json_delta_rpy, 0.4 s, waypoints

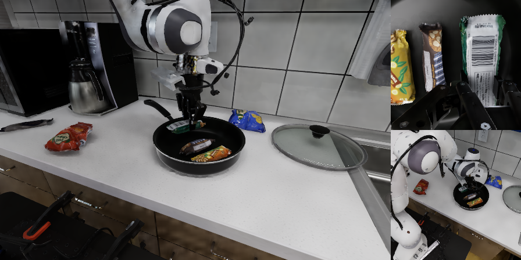R 529 -114 72, 0 3 -100, 59 81 3, 32. Camera 15 -318 347, 83 30 -47, 34 -94 2

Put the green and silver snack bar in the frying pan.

{"arm": {"position": {"x": 8.6, "y": 0.1, "z": -47.4}, "rotation": {"roll": -0.3, "pitch": -0.4, "yaw": 0.4}, "grip": 0.00}}
